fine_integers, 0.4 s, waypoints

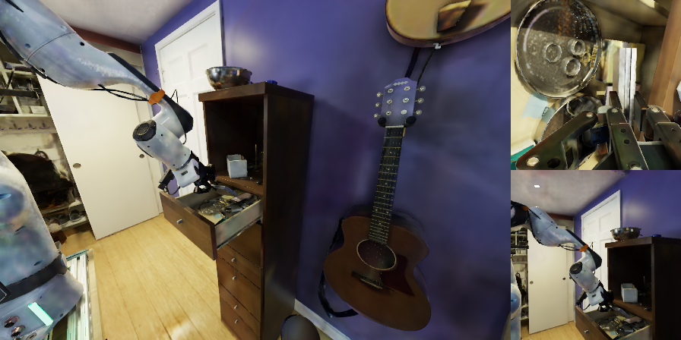R 505 -38 219, 67 19 -72, 69 21 69, 16. Camera 163 -601 489, 69 66 -30, 69 -73 0
50538,-3842,21887,15272,20437,8157,1609

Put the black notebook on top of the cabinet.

50736,-3542,23429,15321,20120,8635,1
